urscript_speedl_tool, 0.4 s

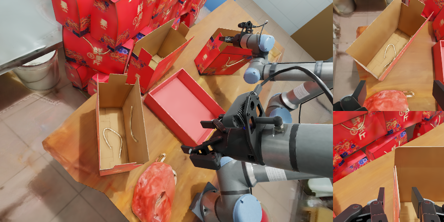R 617 593 878, -22 66 72, 96 0 29, 39. L 213 363 129, -36 88 30, 64 0 76, 87. Camera 911, 33 84 43, 93 -36 0

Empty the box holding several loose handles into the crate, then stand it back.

speedl(in_tool([-0.008, 0.000, 0.010, 0.01, -0.01, -0.02]), a=5) # right
rq_move(255) # right
speedl(in_tool([0.000, 0.000, 0.000, 0.00, 0.00, 0.00]), a=5) # left
rq_move(0) # left
